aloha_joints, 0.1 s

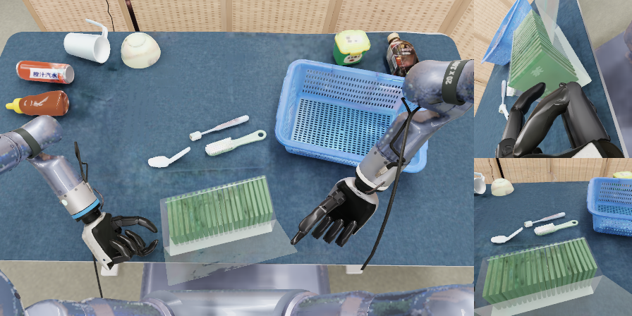R joints 94 -46 -21 -103 1 -52 30, 157 -117 205, -23 97 1, 1 1 -100, 90, tips -38 79 130, -49 152 135, -46 76 90, -56 72 72, -63 75 50. L joints -46 -90 -28 -46 -137 90 82, 199 166 61, 34 -85 -39, -71 3 -70, 19, tips 21 96 109, 46 113 133, 39 78 82, 46 78 64, 56 80 46. Camera -2 -6 795, 47 -1 -88, -2 -100 0
[-0.808, -1.578, -0.497, -0.808, -2.385, 1.565, 1.431, 0.19, 0.021, 0.096, 0.109, 0.046, 0.113, 0.133, 0.039, 0.078, 0.082, 0.046, 0.078, 0.064, 0.056, 0.080, 0.046, 1.636, -0.808, -0.368, -1.798, 0.023, -0.910, 0.515, 0.93, -0.038, 0.079, 0.130, -0.049, 0.152, 0.135, -0.046, 0.076, 0.090, -0.056, 0.072, 0.072, -0.063, 0.075, 0.050]

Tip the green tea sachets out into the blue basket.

[-0.808, -1.578, -0.497, -0.808, -2.385, 1.565, 1.431, 0.17, 0.021, 0.096, 0.109, 0.046, 0.114, 0.133, 0.039, 0.078, 0.082, 0.046, 0.078, 0.064, 0.056, 0.080, 0.046, 1.656, -0.882, -0.415, -1.704, 0.018, -0.967, 0.613, 0.91, -0.037, 0.079, 0.129, -0.049, 0.152, 0.135, -0.046, 0.076, 0.090, -0.056, 0.072, 0.072, -0.063, 0.075, 0.050]
